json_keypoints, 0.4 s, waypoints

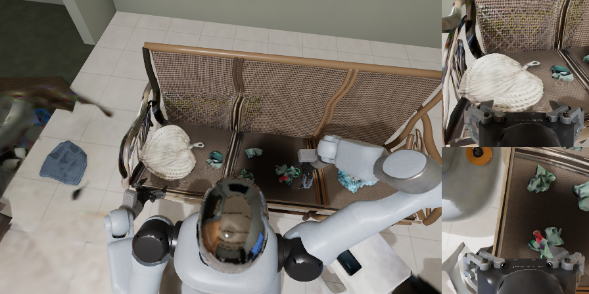R 375 -296 196, 1 15 -99, 99 15 3, 100. L 303 333 153, 79 -20 -57, -23 -97 2, 102. Camera -124 23 1285, 49 3 -87, 10 -99 2
{"right": {"points": [374.4, -313.7, 314.8, 316.0, -305.1, 194.2, 435.0, -287.2, 197.9]}, "left": {"points": [207.6, 357.4, 221.9, 288.8, 274.1, 154.3, 316.9, 392.6, 151.7]}}

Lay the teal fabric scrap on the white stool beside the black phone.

{"right": {"points": [432.7, -167.5, 279.2, 380.2, -186.0, 156.9, 484.1, -124.4, 162.7]}}
